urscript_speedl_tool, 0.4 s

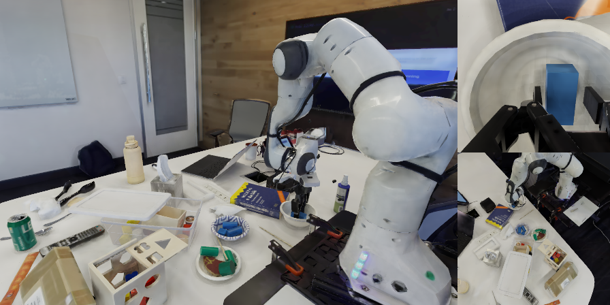R 320 603 931, 1 100 0, 63 -1 78, 49. Camera 635, 1 33 94, 100 -3 0

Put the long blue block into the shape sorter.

speedl(in_tool([-0.001, -0.002, -0.001, 0.02, 0.00, 0.00]), a=5)
rq_move(229)
